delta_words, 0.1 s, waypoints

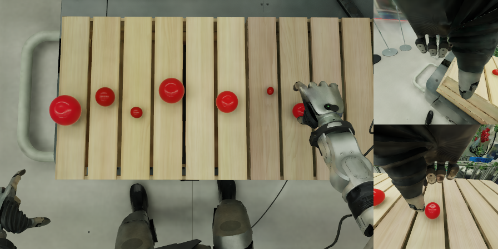R 246 758 134, -3 100 0, 9 0 -100, 54, tips -12 -71 136, -13 -143 139, 3 -89 86, 15 -87 85, 32 -94 83. L -302 741 -64, 45 89 7, -48 17 86, 93, tips -9 50 135, -13 165 126, 9 88 86, 22 90 84, 38 96 78. Camera 1105, 1 99 12, 100 -1 0

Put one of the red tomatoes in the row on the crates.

R right 2 down 6 near 5 tipnear 1 tipright 1 open 1 L left 5 up 10 away 7 tipaway 1 cw 1 tipleft 2
